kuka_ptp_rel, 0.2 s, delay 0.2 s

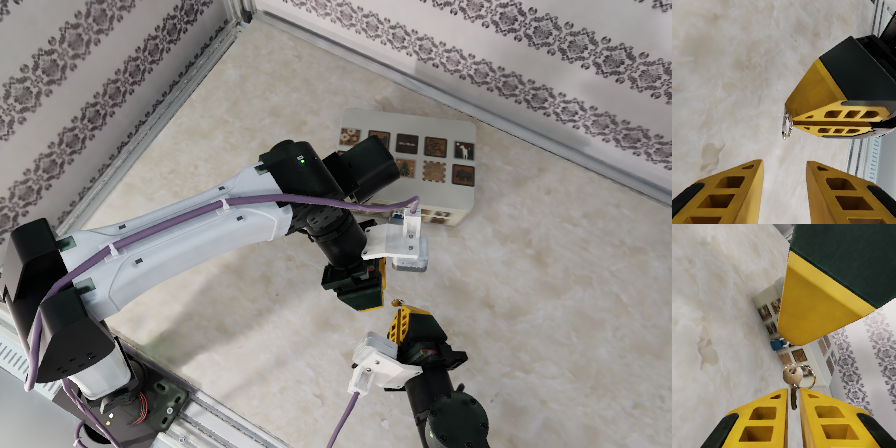R joints 46 76 29 27 4 -57, 287 -35 148, 72 61 -34, 55 -19 81, 4. L joints -29 109 94 -64 43 29, 291 14 161, -19 -65 -73, -82 -29 48, 24. Camera 164 12 752, 30 16 -94, 49 -87 1

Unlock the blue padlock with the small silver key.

R: GRIP(1.2)
L: PTP_REL {A1 -0.49, A2 0.40, A3 -0.08, A4 0.88, A5 0.03, A6 -0.78}
L: GRIP(24.3)
